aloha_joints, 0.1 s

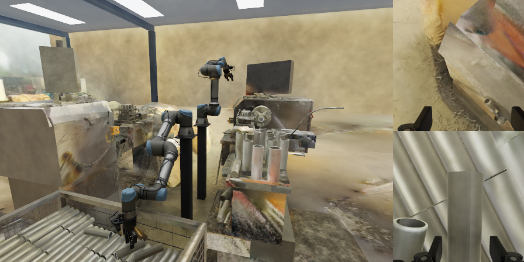R joints -174 -204 -1 -61 90 38, -44 -1153 489, -2 -8 -100, -85 53 -3, 56. L joints -1 -91 -75 -85 71 40, 235 838 1406, 36 31 -88, 70 -71 3, 87. Camera 615 -2063 1384, -27 94 -22, 96 28 0
[-0.021, -1.584, -1.305, -1.484, 1.237, 0.699, 1.00, -3.039, -3.560, -0.013, -1.070, 1.572, 0.660, 0.64]

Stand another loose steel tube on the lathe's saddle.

[-0.021, -1.584, -1.305, -1.484, 1.237, 0.699, 1.00, -3.044, -3.603, 0.003, -0.991, 1.582, 0.665, 0.64]
